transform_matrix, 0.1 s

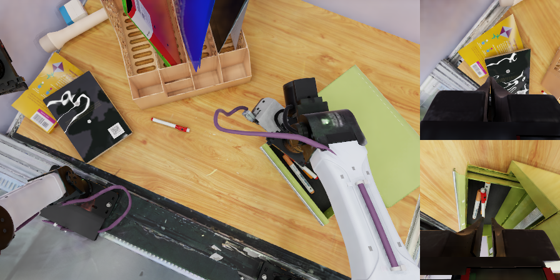R 312 -165 111, 11 -4 -99, 96 -25 11, 17. L 191 494 152, 29 30 -91, 71 -70 0, 0. Camera 155 1 749, 15 6 -99, 40 -92 0
right matrix: 0.251 0.962 0.105 0.312 0.968 -0.248 -0.039 -0.165 -0.011 0.112 -0.994 0.111; gripper: 0.017
left matrix: 0.637 0.713 0.293 0.191 0.645 -0.702 0.304 0.494 0.422 -0.005 -0.907 0.152; gripper: 0.000

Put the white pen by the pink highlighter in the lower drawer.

right matrix: 0.100 0.994 0.034 0.282 0.980 -0.104 0.167 -0.079 0.169 0.016 -0.985 0.110; gripper: 0.024
left matrix: 0.638 0.711 0.294 0.191 0.643 -0.703 0.304 0.494 0.423 -0.005 -0.906 0.152
